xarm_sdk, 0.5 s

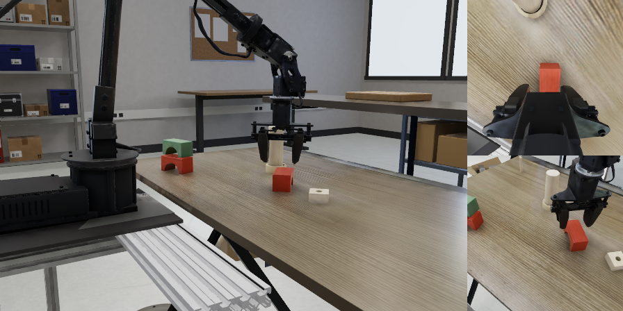R 282 -41 54, 0 1 -100, 74 -68 -1, 40. Camera -142 -599 186, 50 84 -19, 86 -51 0
arm.set_servo_cartesian([282.0, -41.2, 54.4, -179.6, 0.0, 47.4])
arm.set_gripper_position(679)

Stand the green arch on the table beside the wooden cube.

arm.set_servo_cartesian([251.9, 30.2, 82.3, -180.2, -0.1, 67.1])
arm.set_gripper_position(850)
